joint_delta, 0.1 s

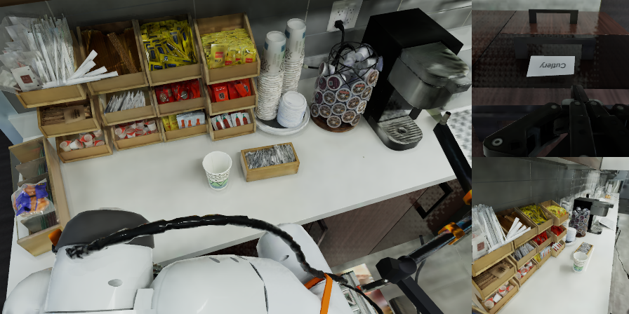R joints 92 43 -24 -139 -11 183 86, 219 414 -109, 25 -1 -97, 1 100 -1, 0. Camera -100 158 904, 58 -19 -79, -30 -95 1

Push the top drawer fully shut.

R502499489500497510487501
